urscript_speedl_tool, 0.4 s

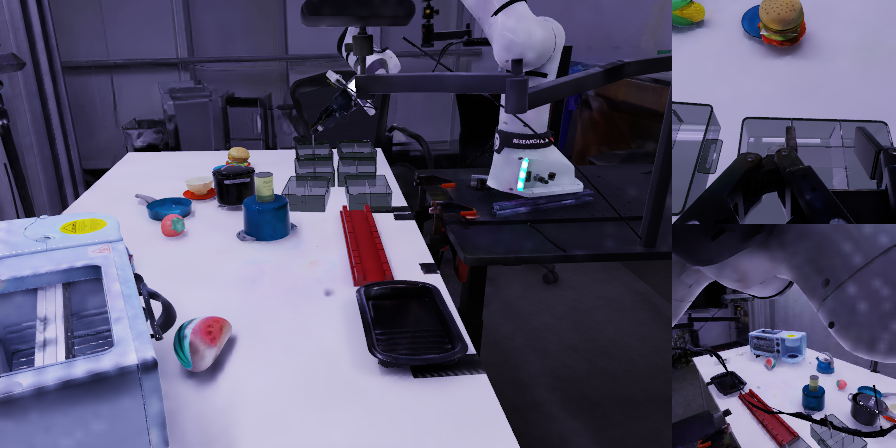R -76 422 1834, -76 64 -10, -16 -4 99, 48. Camera 534, 0 38 92, 100 0 0

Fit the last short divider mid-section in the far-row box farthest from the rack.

speedl(in_tool([-0.002, -0.002, 0.000, 0.00, 0.00, 0.00]), a=5)
rq_move(153)
